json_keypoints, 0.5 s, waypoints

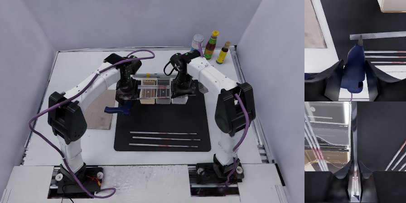R 332 -127 116, -1 0 -100, -100 -1 1, 6. L 294 88 132, 7 1 -100, -7 -100 -2, 37. Camera -98 -26 857, 48 0 -88, -4 -100 -2
{"right": {"points": [333.0, -126.9, 236.4, 344.7, -126.8, 116.3, 318.7, -127.1, 116.5]}, "left": {"points": [285.6, 86.4, 251.4, 292.2, 59.4, 131.2, 296.4, 116.1, 132.2]}}

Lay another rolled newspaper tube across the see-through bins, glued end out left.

{"right": {"points": [332.8, -126.9, 236.4, 343.2, -126.9, 116.3, 319.9, -127.2, 116.5]}, "left": {"points": [283.0, 87.1, 242.1, 289.6, 79.0, 122.2, 291.1, 98.9, 122.6]}}
